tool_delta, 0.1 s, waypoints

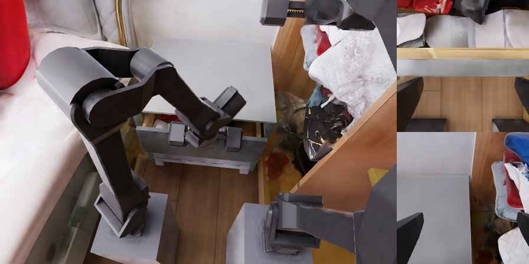R 207 264 442, 9 64 76, 99 -1 -11, 86. L 21 590 356, 2 92 39, 99 2 -11, 86. Camera 879, 0 84 55, 100 0 0

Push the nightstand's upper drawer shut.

R500500500500500500499 L519501508500503500501
